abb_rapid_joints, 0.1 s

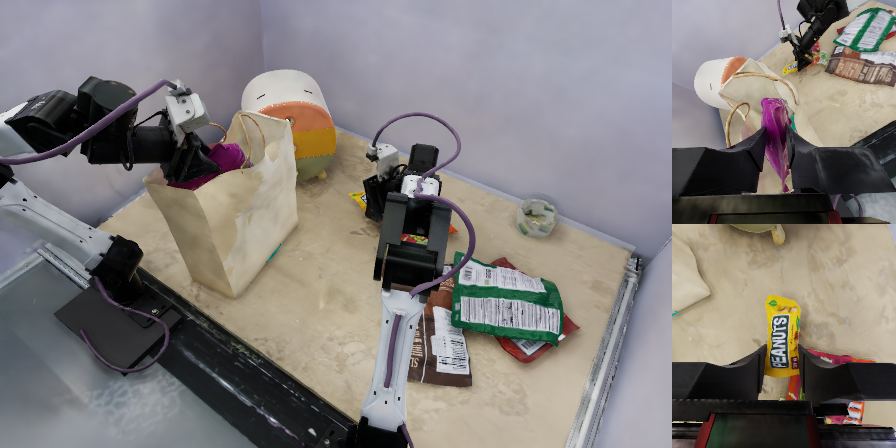R joints 22 134 105 -21 -37 -33, 490 -8 61, 24 75 -61, 94 -33 -5, 46. L joints -63 45 65 -49 -37 2, 191 169 326, 86 -34 -39, -47 -82 -32, 28. Camera -184 -364 819, 56 39 -73, 58 -82 0
T_ROB_R: MoveAbsJ [22.3,133.7,104.6,-20.6,-37.3,-32.8], vmax, fine, tool0;
T_ROB_R: g_MoveTo 46.5;
T_ROB_L: MoveAbsJ [-62.5,44.8,65.0,-49.0,-37.2,1.9], vmax, fine, tool0;
T_ROB_L: g_MoveTo 27.9;

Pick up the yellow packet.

T_ROB_R: MoveAbsJ [22.4,119.5,100.7,-18.9,-33.7,-23.4], vmax, fine, tool0;
T_ROB_R: g_MoveTo 35.4;
T_ROB_L: MoveAbsJ [-60.4,49.9,69.4,-60.6,-38.8,-10.4], vmax, fine, tool0;
T_ROB_L: g_MoveTo 0.0;
